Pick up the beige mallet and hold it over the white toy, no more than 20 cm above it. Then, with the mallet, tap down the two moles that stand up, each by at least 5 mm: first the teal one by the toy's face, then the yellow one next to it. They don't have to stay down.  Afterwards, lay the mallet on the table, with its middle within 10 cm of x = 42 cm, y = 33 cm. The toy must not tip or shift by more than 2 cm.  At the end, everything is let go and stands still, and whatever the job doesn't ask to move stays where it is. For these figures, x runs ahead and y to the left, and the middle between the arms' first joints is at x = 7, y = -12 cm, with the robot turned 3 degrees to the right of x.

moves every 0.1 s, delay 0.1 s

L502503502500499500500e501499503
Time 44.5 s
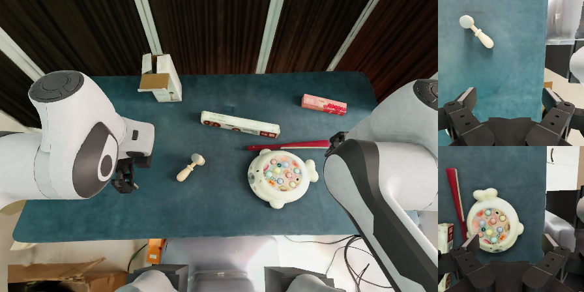C566 R571648296500600500497500400085e568562179 L446649298501600496499496400085e445561184

L506512509501495499500e503495511
L513525518501490498500e506490524
L517539525501486498500e509486537
L520547527501483498500e511485546
L521552525502480497500e510488549
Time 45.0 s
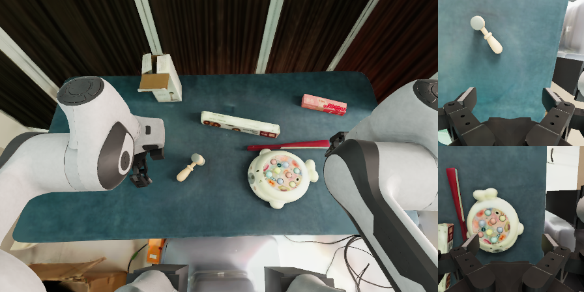C566 R571648296500600500497500400085e568562179 L451660305504600498516497401085e446557194

L520555521502477496500e509491551
L517557516502476496500e506494553
L515554512501477497500e504498552
L513548507501479497500e503501548
L510539503501482497500e502503539
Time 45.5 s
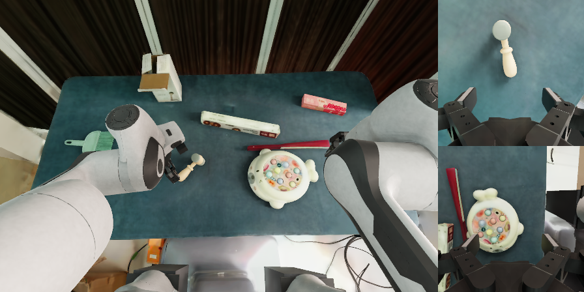C566 R571648296500600500497500400085e568562179 L460688313510599503554497416085e449554219

L506529500501486498500e500503529
L503517499500492499500e500502517
L502505501e500501507
hold
hold
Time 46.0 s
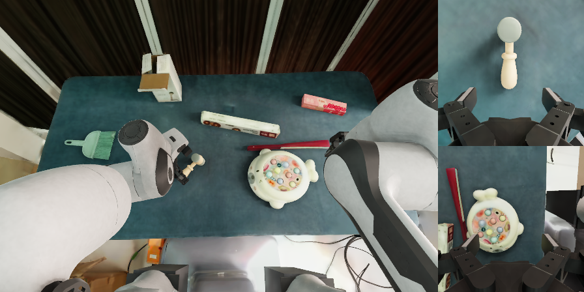C566 R571648296500600500497500400085e568562179 L463699314512599505568496426085e449555231

hold
hold
L502514501500500500469
L504526502500500500469
L505531504500500500473
L503517504501500500483
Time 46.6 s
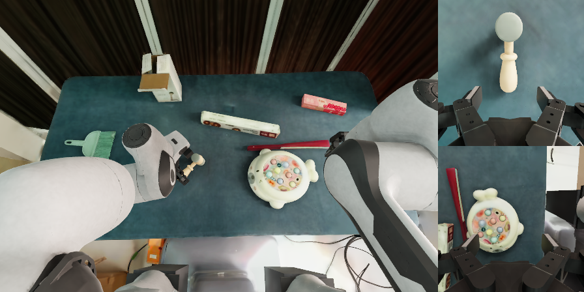C566 R571648296500600500497500400085e568562179 L463705314512599504568495427067e449556237

L502509503501500500492
L502510501
L502515500
L502513502
L502508502
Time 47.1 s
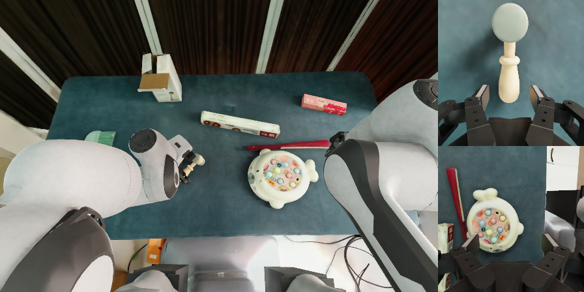C566 R571648296500600500497500400085e568562179 L464712314512599505568495427054e448559247

L502507502
L501508501
L501509501
L501508501
L501504502
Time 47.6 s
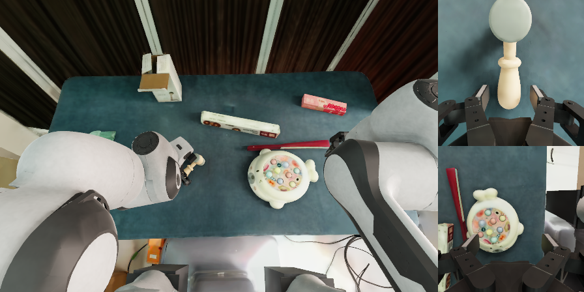C566 R571648296500600500497500400085e568562179 L465716315512599505568495427054e447561251

L500501501
L500500501
hold
hold
L500501500500500500460
L500501500500500500460
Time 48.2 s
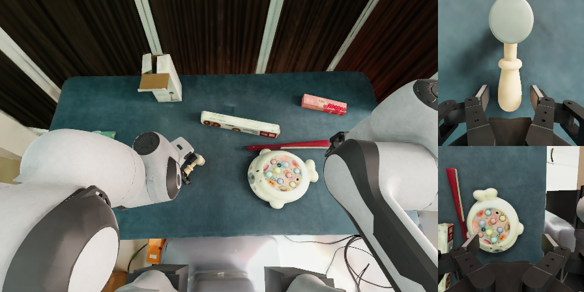C566 R571648296500600500497500400085e568562179 L465716315512599505568495427052e447561252

L500501500500500500460
L500501500500500500460
L500500500500500500469
L500499500500500500471
L502489500500500500471
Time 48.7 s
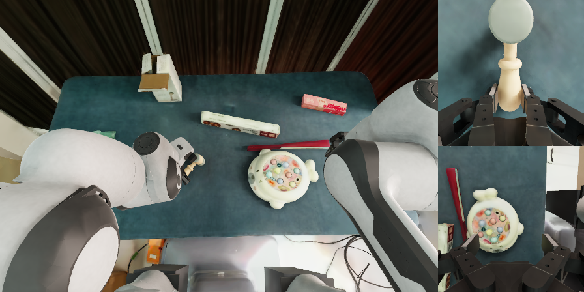C566 R571648296500600500497500400085e568562179 L465716315512599505568495427029e447561251

L503479499500500500471
L514466496499500501490
L523461493498500502490
L537463490497500504490
L542467489496500505490
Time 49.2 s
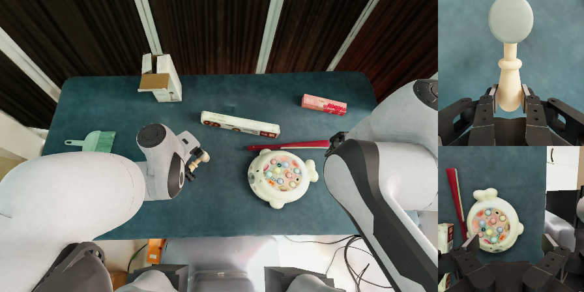C566 R571648296500600500497500400085e568562179 L472703314510599504568496427029e450557238

L541477491496500505490
L535483494497499504490
L529487494497499504490
L519492495498500503490
L522491495499500503490
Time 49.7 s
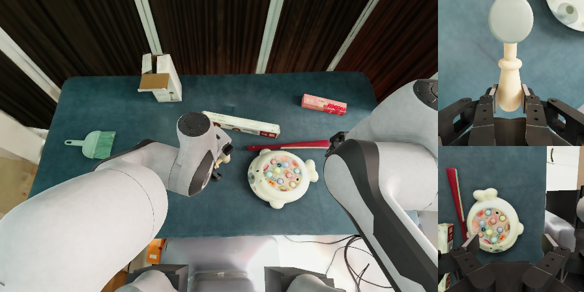C566 R571648296500600500497500400085e568562179 L491693310503600499568497427029e454555229

L525492494498500503490
L535490492497500504490
L525493496498500502490
L520495497498500502490
L524496494498500503490
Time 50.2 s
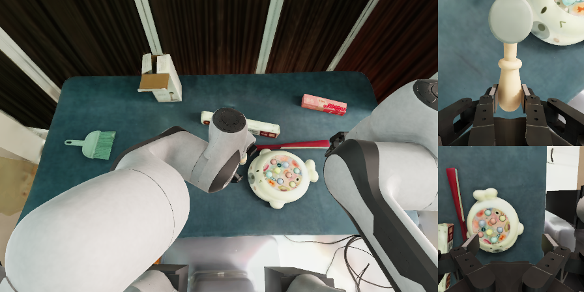C566 R571648296500600500497500400085e568562179 L504689307498600496568498427029e456555230

L538492492497500504490
L526494495498500503490
L520496497498499502490
L524497496498499503490
L535495492498500504490
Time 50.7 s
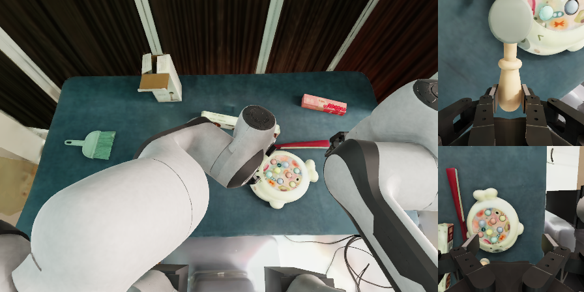C566 R571648296500600500497500400085e568562179 L517687305494600492569499428029e458557235

L526495495498500503490
L516498498
L514499498
L518499496
L515498496
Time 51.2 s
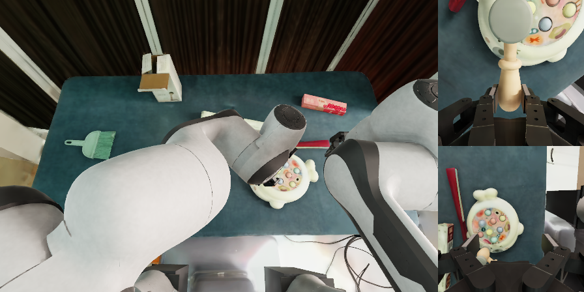C566 R571648296500600500497500400085e568562179 L529686303491599491569499428029e461559241

L510499498
L508499498
L508499497
L507499498
L507499498
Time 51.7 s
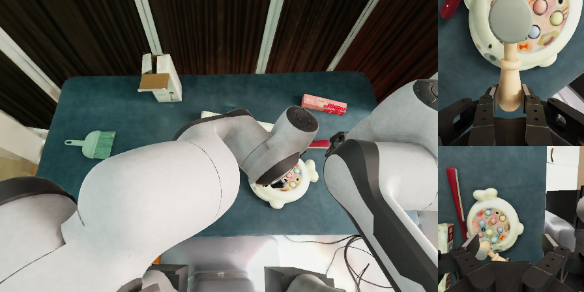C566 R571648296500600500497500400085e568562179 L534686302491599491569500428029e462560243

L508499498
L505499498
L502499499
hold
hold
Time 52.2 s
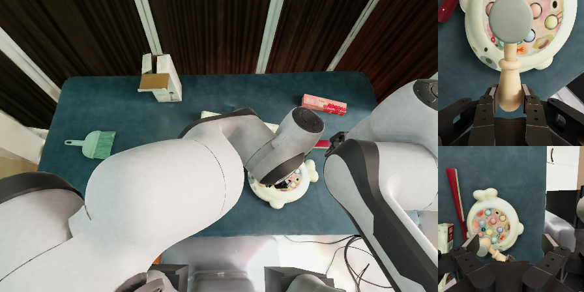C566 R571648296500600500497500400085e568562179 L536686301491599491569500428029e463560244

hold
L494502497
L489505495
L485513493
L486517493
L490520495
L494520498501501499490
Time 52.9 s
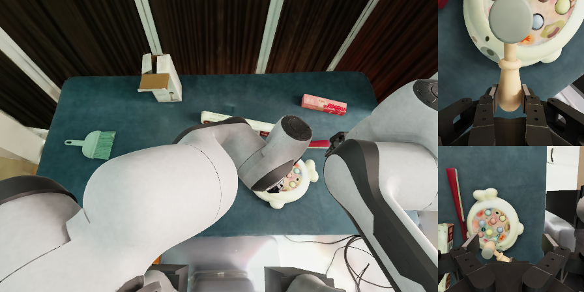C566 R571648296500600500497500400085e568562179 L531692299490599490569500428029e462560244

L498519500
L500518499
L501510500
L501504500
L500491500
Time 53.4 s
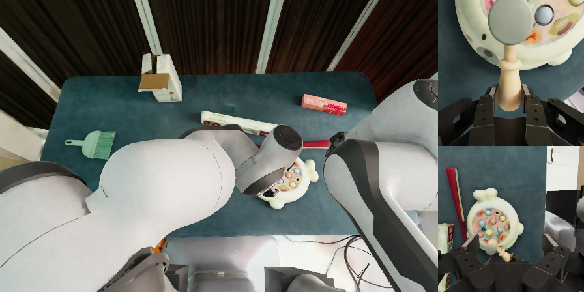C566 R571648296500600500497500400085e568562179 L530699298491599491568500427029e463562248

L500482500
L509478503
L517483506
L522499509
L520510509
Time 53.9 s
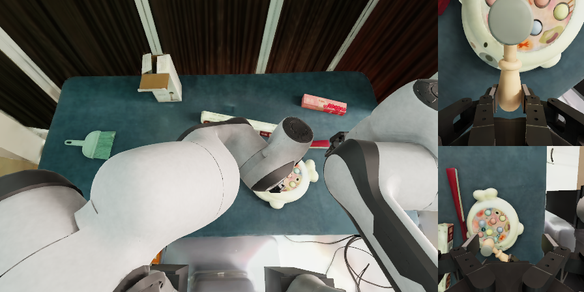C566 R571648296500600500497500400085e568562179 L534692300491599492568500427029e463561246

L511518505
L504520502
L499513500
L499506500
L500490500
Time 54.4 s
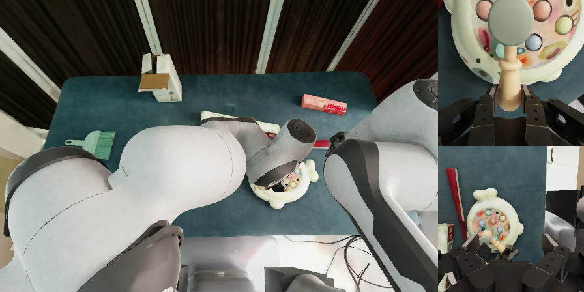C566 R571648296500600500497500400085e568562179 L538700302491599491568500427029e465565254

L500480500
L500472499
L500473498
L500486498
L500496499
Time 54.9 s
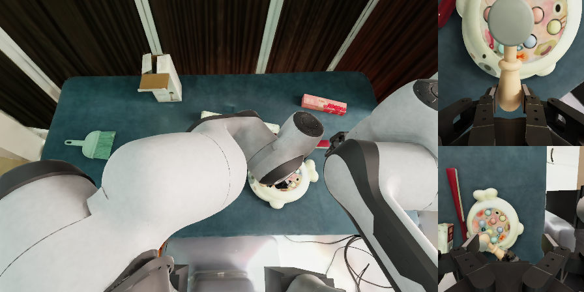C566 R571648296500600500497500400085e568562179 L538690303490599492568501427029e464562249

L500501498
L500501499
hold
hold
L490500499
L480500499
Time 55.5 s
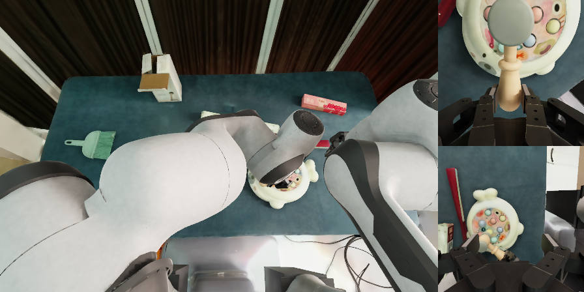C566 R571648296500600500497500400085e568562179 L537690302491599491568500427029e463562248

L468499498
L465499497
L471499496
L471500497
L469500498
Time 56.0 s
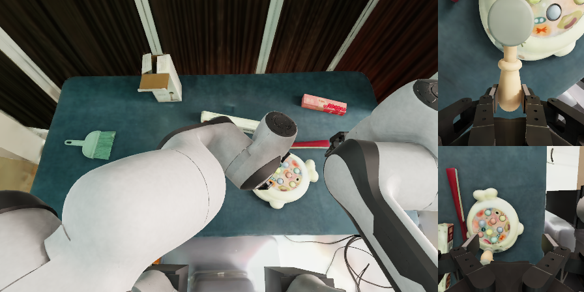C566 R571648296500600500497500400085e568562179 L522690301491599491568500427029e460558239

L463500498
L463500498
L466501496501500498490
L465502497
L464502497502500498490
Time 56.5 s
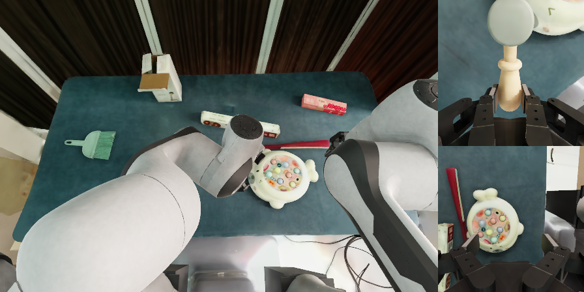C566 R571648296500600500497500400085e568562179 L504690300492599492569500427029e457555229

L465502498
L466502497502500498490
L465502497501500497490
L464502498501500497490
L464503498501500498490
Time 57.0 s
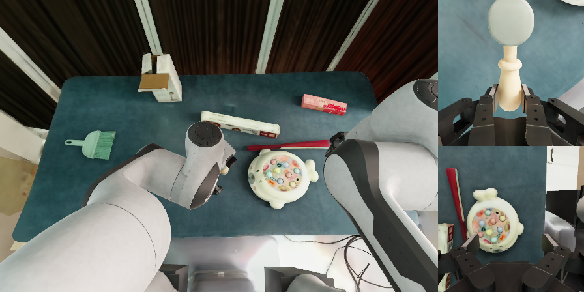C566 R571648296500600500497500400085e568562179 L486691299495600494569499427029e454554219

L466503498
L466503497501501498490
L465502497501501498490
L464503498502500498490
L465504497502500498490
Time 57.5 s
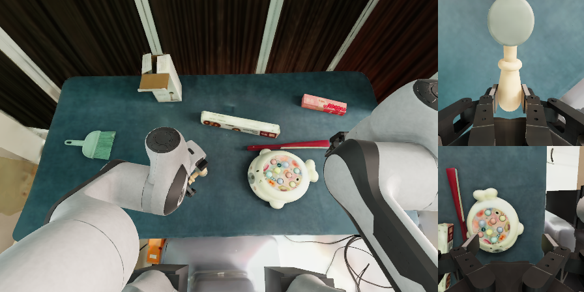C566 R571648296500600500497500400085e568562179 L467693297498600495568498427029e452554213

L466504498
L465503498501500498490
L465503499
L464504498501501498490
L464505497
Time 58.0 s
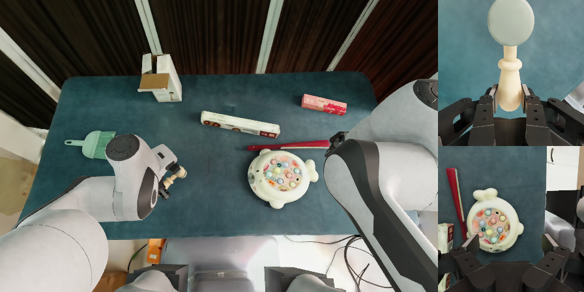C566 R571648296500600500497500400085e568562179 L449695296501600498569498427029e449554212

L464505498501500498490
L465505498501500498490
L465506499
L464506498501501499490
L465506499501501499490
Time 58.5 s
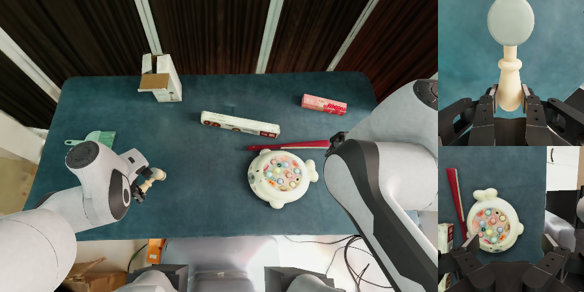C566 R571648296500600500497500400085e568562179 L431697295504600499568497427029e446554215

L465506499501500498490
L465507499501500498490
L464508499
L466509499501500498490
L466509500
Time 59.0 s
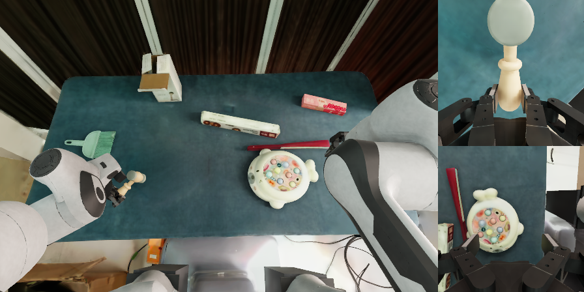C566 R571648296500600500497500400085e568562179 L412701293507600501568496427029e441554222

L465509499501500498490
L466510499
L467512499
L470512500
L480508500
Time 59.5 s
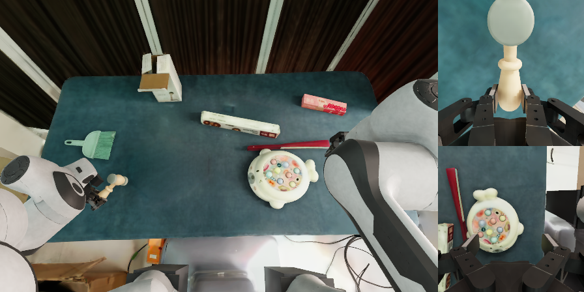C566 R571648296500600500497500400085e568562179 L395706292508600502568496427029e434556232

L488509501
L492512500
L490515500
L491512501
L494507502
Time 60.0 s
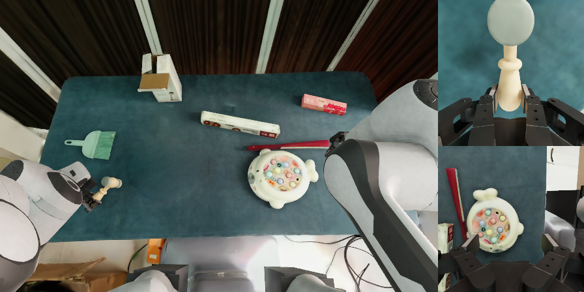C566 R571648296500600500497500400085e568562179 L388712292508600502568496427029e430558240

L495506501
L495506500
L495506501
L496506501
L496506501
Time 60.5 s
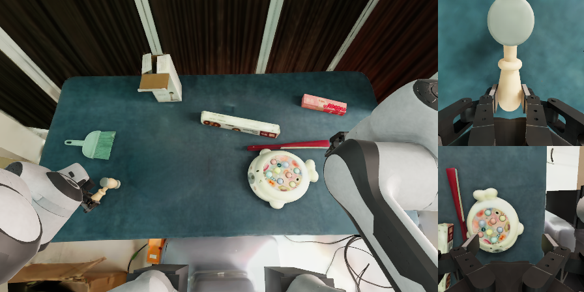C566 R571648296500600500497500400085e568562179 L386715292509600502568496427029e428560244

L498503501
hold
hold
hold
hold
L500500500500500500540
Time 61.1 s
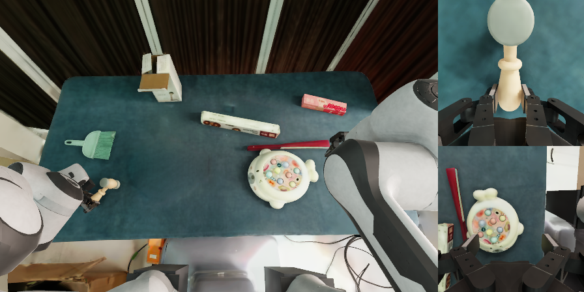C566 R571648296500600500497500400085e568562179 L385716292509600502568496427029e427561246

L500500500500500500540
L500499500500500500540
L500499500500500500540
L499493500500500500538
L499487499500500500529
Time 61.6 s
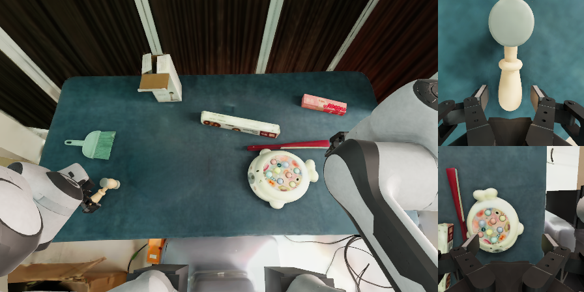C566 R571648296500600500497500400085e568562179 L385716292508600502568496427060e428560244

L498472498500500500520
L498462497500500500511
L496453497
L496451497
L496461497
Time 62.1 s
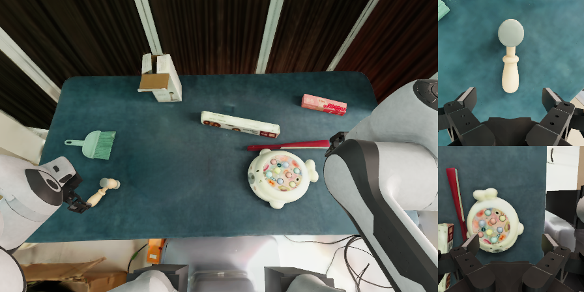C566 R571648296500600500497500400085e568562179 L384698292509600503568497427085e433555229

L497472498
L499490499
L500498499
hold
hold
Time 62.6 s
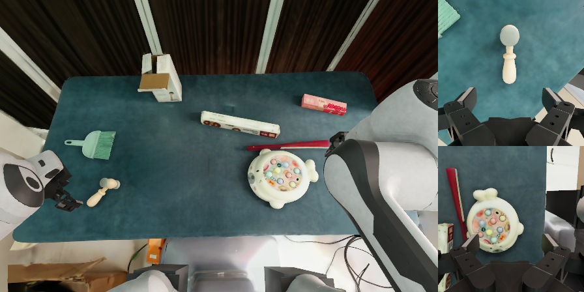C566 R571648296500600500497500400085e568562179 L383688291509600503568496427085e437554218

hold
hold
hold
hold
hold
hold
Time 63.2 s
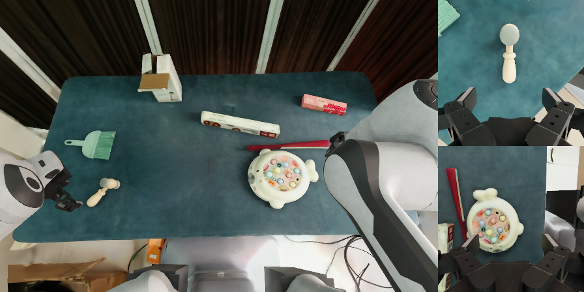C566 R571648296500600500497500400085e568562179 L383689291508600503568496427085e437554218

hold
hold
hold
hold
hold
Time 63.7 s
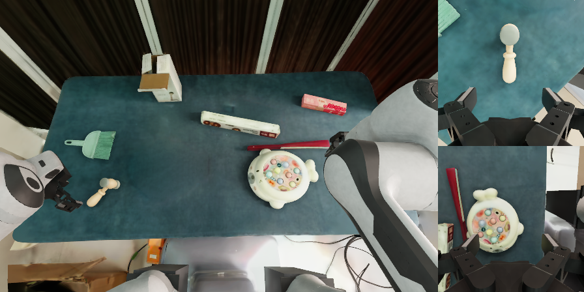C566 R571648296500600500497500400085e568562179 L383689291508600503568496427085e437554218

hold
hold
hold
hold
hold
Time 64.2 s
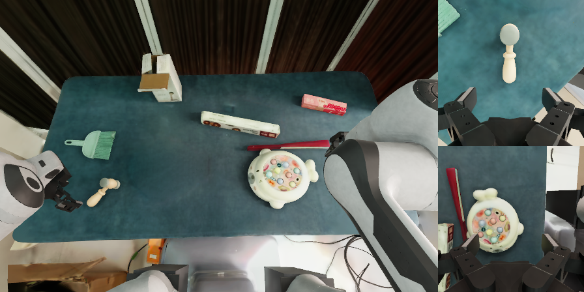C566 R571648296500600500497500400085e568562179 L383689291508600503568496427085e437554218

done
